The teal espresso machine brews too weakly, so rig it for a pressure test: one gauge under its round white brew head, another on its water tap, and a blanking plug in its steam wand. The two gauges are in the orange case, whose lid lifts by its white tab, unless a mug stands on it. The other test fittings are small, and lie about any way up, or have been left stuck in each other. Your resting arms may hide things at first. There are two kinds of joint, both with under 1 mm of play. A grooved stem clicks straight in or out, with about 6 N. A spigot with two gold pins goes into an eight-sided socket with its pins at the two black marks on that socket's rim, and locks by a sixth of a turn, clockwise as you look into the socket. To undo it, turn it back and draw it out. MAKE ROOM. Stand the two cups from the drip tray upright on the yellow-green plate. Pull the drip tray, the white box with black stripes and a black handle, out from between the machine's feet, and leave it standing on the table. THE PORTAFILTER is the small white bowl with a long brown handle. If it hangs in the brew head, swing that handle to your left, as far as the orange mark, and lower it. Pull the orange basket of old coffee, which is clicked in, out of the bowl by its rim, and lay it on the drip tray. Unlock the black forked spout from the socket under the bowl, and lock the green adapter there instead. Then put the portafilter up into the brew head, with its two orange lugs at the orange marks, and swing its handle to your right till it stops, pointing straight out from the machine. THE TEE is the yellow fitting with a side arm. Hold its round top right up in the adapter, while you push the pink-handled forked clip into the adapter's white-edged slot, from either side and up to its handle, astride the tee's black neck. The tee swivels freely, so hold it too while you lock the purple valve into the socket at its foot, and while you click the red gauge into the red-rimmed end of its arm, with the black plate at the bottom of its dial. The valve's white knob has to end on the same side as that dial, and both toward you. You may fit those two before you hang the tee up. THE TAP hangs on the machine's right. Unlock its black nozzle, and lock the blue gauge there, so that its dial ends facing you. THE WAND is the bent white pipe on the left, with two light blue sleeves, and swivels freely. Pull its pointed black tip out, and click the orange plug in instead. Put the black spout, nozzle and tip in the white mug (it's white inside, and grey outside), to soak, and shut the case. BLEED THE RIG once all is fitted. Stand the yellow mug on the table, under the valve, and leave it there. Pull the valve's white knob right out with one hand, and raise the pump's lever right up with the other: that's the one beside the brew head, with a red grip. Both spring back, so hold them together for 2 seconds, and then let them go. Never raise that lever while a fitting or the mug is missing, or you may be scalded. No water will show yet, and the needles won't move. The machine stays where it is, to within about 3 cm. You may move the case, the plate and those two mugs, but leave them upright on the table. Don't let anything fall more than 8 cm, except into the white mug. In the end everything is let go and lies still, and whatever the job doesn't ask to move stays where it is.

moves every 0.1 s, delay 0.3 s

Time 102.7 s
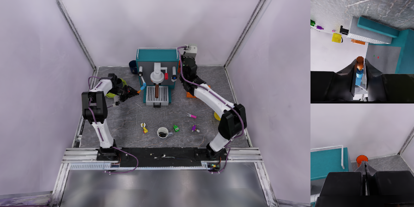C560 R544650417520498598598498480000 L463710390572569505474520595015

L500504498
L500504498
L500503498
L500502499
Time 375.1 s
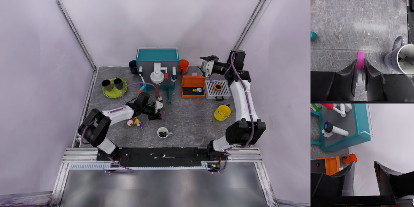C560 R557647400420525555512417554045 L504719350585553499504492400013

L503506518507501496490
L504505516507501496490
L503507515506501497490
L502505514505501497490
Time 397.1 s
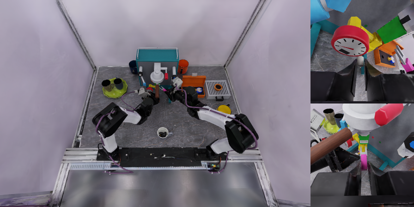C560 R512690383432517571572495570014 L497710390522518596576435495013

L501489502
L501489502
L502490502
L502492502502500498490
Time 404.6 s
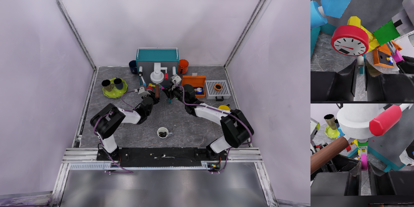C560 R509690387432515572573502569014 L497708390522519596576435495013

R496501504
R495500504 L500498501
R494500506501500500490 L500498501
R494500506 L500498501
R494499506 L500498501
R493499507 L500498501
R492499507 L500498501
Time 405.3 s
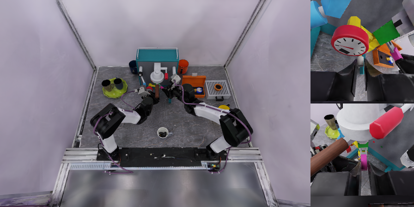C560 R508690388431515571572502569014 L497708390522518596576435495013

R493498506 L500498501
R493498506502500501490 L500498501
R493497506 L500498501
R493497505 L500498501
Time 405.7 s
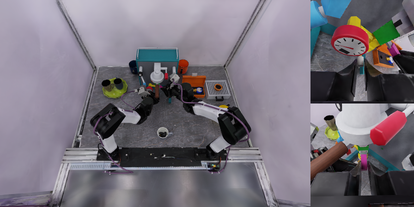C560 R506690390431515571572502569014 L497708390522518596576435495013

R494497504 L500498501
R496497502 L500498501
R497497502 L500498501
R497497502 L500498501
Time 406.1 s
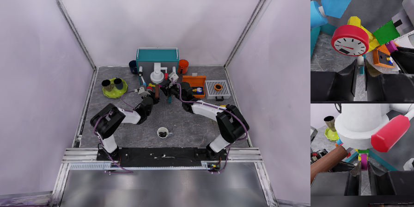C560 R505690391431515571572502570014 L497708390522518596576435495013

R497497501 L501498501
R497497501 L501498501
R498497501 L501498500
R498497501 L501498501
R498497501 L501498500
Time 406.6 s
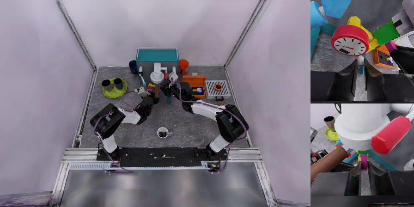C560 R505690392431514571572502570014 L497708390522518596576435495013

R499497501 L502498500
R499497501 L502498500
R499497501 L502498500
R499497501 L502498500
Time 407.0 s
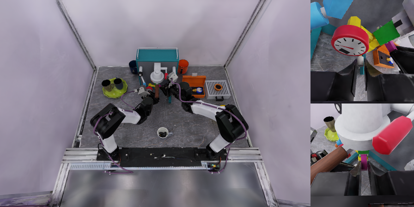C560 R504690392431514571572502569014 L497708390522518596576435495013

R500497501 L502498500
R500497501501500500524 L501498501500500500524
R500497501501500500524 L501498501500500500524
R500497501501500501522 L501498501500500500522
R500499498 L498513498495500505500
R500502497 L496522496492500507500
R501503497 L496524495492500508500
R501504497 L496524495492500508500
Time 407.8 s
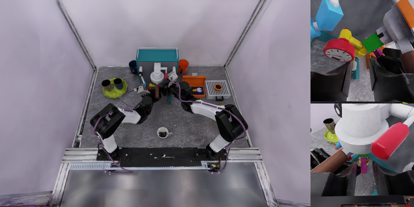C560 R504689393432512572572501569036 L498701392522509597571430490036

R501504497 L496524495492500508500
R501504497 L496523496492500508500
R501504497 L497520496493500507500
R501504498 L497516497495500505500
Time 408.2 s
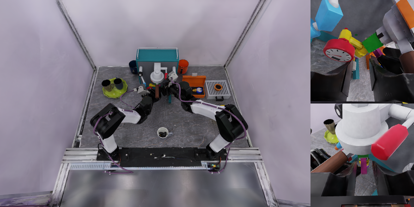C560 R504688393431512572572501569036 L498702391522510597572431491036

R501504498 L498511498497500503500
R501503498 L499506498
R501502498 L500504499
L500502499
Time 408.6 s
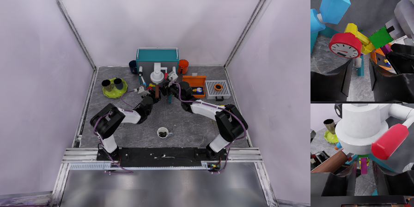C560 R504689393431512572572501569036 L497706391522516596575434494036

L500502499
L500502499
hold
hold
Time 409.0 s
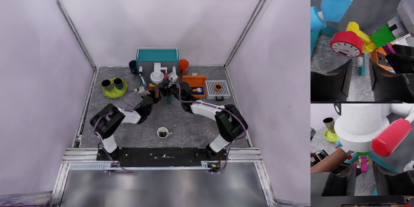C560 R504690392432513572572501569036 L497706391522517596575434495036

hold
hold
hold
hold
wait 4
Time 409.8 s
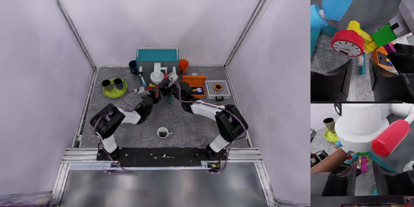C560 R504689392432513572572501569036 L497707390522518596576435495036

hold
R506495493499500499525 L502502489
R513488487499500499525 L504505479
R521486483499500498519 L500505470500504504500
R526486484500501497500 L493497470501507507500
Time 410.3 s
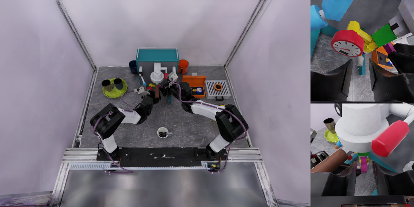C560 R504689392432513572572502569040 L497707390522517596575435495036

R532502492497502493500 L479484474504515514500
R538519499494503488500 L475477474506524521500
R542531505492503484500 L475482474507532529500
R543536506491502482500 L477490473507536535500
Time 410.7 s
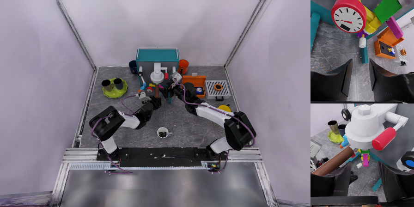C560 R509682386431511572572501569062 L497711380527520594578438491036

R543535506491501481500 L486501470508539539500
R543532506491500482500 L490509466508540541500
R544529507491499483500 L493511465510541540500
R543523509492498484500 L494509466511541538500
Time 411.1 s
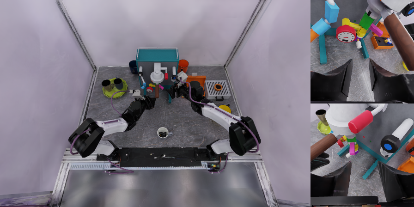C560 R521687387437523574576497565062 L489699375545516588583456465036

R543519512492497485500 L496502468515542535500
R542517514492497486500 L498494471518543531500
R542522515490496487500 L501487471522543527500
R543529514488496488500 L501484471524543524500
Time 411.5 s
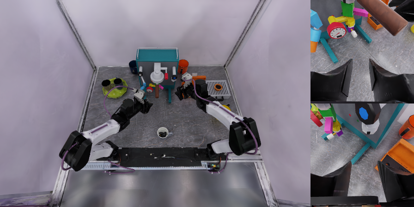C560 R537696389445541572577491564062 L485699365568529568572494431036

R543531514487495490500 L504482470526543520500
R544529514487495491500 L505479470528543516500
R543527515487494493500 L509476471530543512500
R543526515487494495500 L512474470532542509500
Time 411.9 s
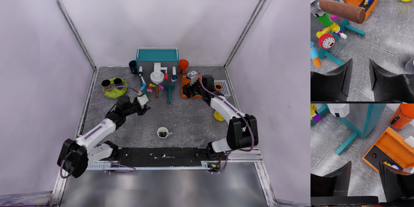C560 R550700393450552569577489563062 L484695360580533549544522413036

R542526516487494497500 L520469472534541506500
R542527516487494498500 L526466474535539503500
R540527517487494500500 L536464478536536500500
R539527518488494502500 L545466481536533497500
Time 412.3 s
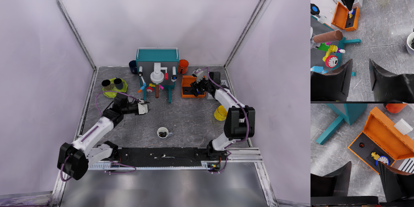C560 R564707398454563562576491565062 L487689354591533527506551414036

R525521511491494502500 L534477486525523497500
R512515503493494503500 L519483493516514497500
R500508497496495503500 L507485499509506497500
R496502499498495503500 L503486500505504498500
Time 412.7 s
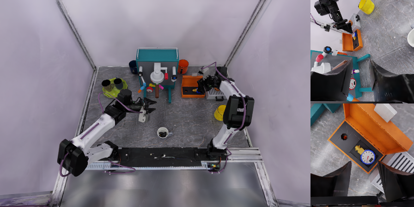C560 R578714405455570555576497566062 L497680349596529506481577439036

R497502502499496503500 L503488500503503498500
R498502502499496502500 L502489500502503498500
R498503502499497502500 L502493498
R500504500 L501498498
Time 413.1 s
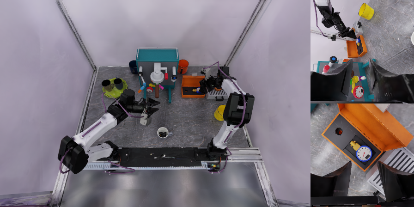C560 R581716405454572552575500567062 L500678348596527502478583448036

R500504499
L499502500
L499503500
R501499501 L498503500
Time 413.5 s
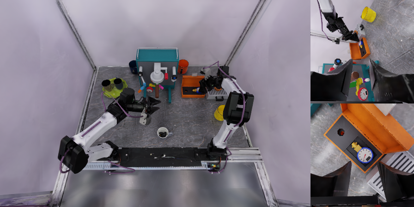C560 R579717405451572549572502569062 L501676348597525500478584451036

L498503501
L498503501
L499502500
hold
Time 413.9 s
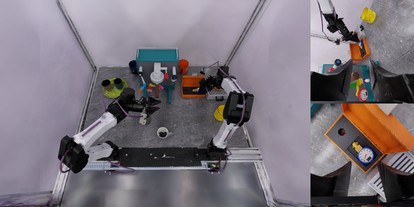C560 R579717405450572549572502569062 L501676347597525499478584451036

hold
hold
R500507503
R500514504501501500500
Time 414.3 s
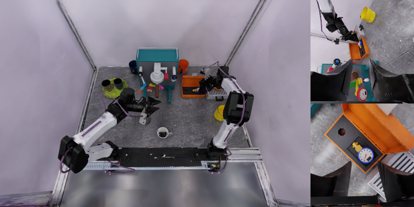C560 R579717405450572549572502569062 L501676348597525500478584450036

R500518506
R500521505
R499522502
R498520501
R497518501
R496517501
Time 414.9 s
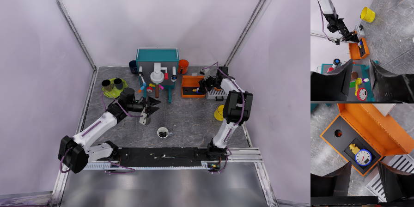C560 R580719407451571550572501569062 L501676348597525500478584450036

R495518501
R495518499498502501500
R495515498497502501500
R495513497497502500500
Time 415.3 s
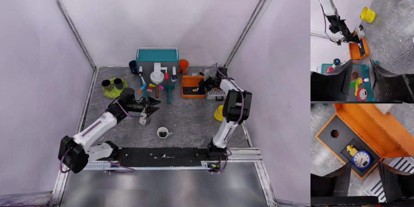C560 R580722409451570551572500569062 L501676348597525500478584450036

R495510497
R496509497
R496509497
R497509496
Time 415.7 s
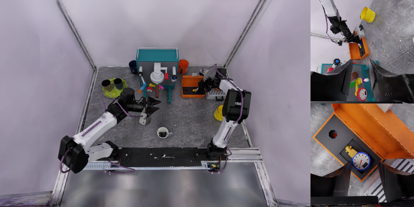C560 R580724409451570551573501569062 L501676348597525500478584450036

R498509496
R499508497
R501504499
hold
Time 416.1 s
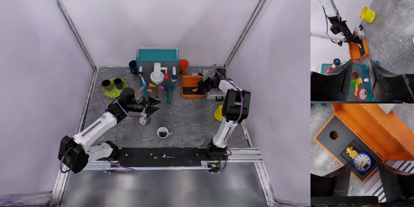C560 R578725409451571551573502568062 L501676348597525500478584450036

hold
R500501499500500500460
R500501499500499500460
R500501499500499501460
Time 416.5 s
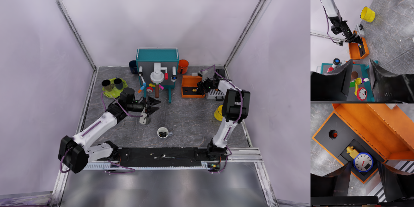C560 R578726408452571551574502568062 L501676348597526500478584450036

R500501498500499500460
R500501498500499500460
R500501498500499500460
R499501498
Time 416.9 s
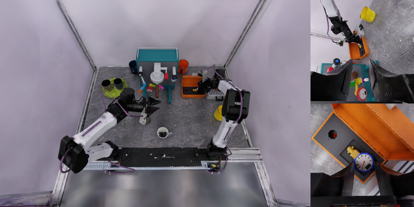C560 R579726409452571551574502567045 L501676348597526500478584450036

R499501498
R499501498
R500501498
R499501498
R499501498
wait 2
R498484497
R497468496499499501490
R487461487498497503490
R478455478497495505490
R471452475498493506490
R464449473499492508490
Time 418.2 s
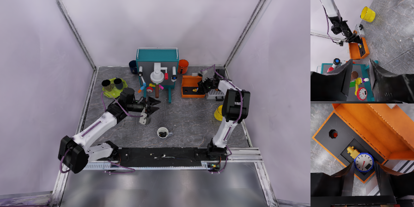C560 R578726408452572549574503567045 L501676348597526500478584450036

R462452471499491509490
R462456469498492509490
R462459466496492509490
R462461464495492510490
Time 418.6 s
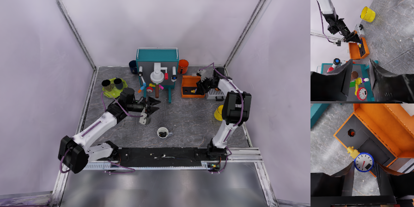C560 R572719401447573543570509571045 L501676348597526500478584450036

R462464462493493510490
R462465461493493510490
R462464460492493509490
R463464460492493509490
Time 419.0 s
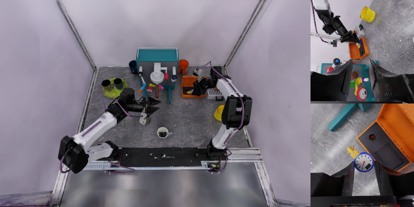C560 R562711393440571536563515576045 L501676348597526500478584450036

R463464460492493509490
R464462461492493509490
R464461463493493509490
R464459463493493509490
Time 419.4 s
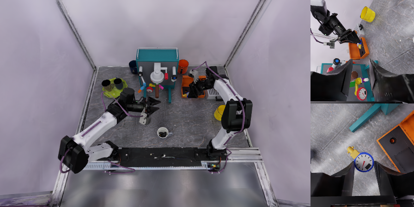C560 R552705384434571525556525579045 L501676348597526500478584450036

R464457464493494509490
R464455465494494509490
R464454465494494509490
R465454465493494509490
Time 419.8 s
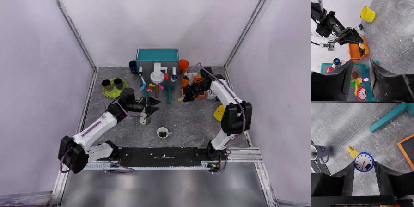C560 R542701374429569513549534580045 L501676348597526500478584450036

R467456467493494508490
R475462473495496507490
R479464476496497506490
R483466478496498506490
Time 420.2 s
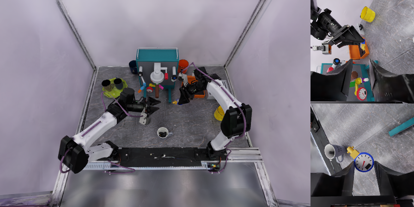C560 R532695365426567503542542580045 L501676348597526500478584450036

R483466480497498506490
R484466482498497506490
R486468483499498506490
R488469485499498506490
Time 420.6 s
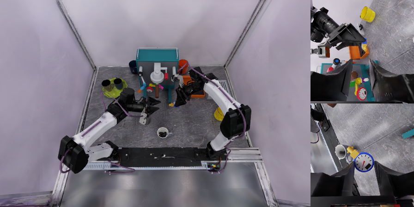C560 R526692359425566496539548579045 L501676348597526500478584450036

R490471486499498506490
R490471487500498506490
R490470487500498506490
R490471488500498506490
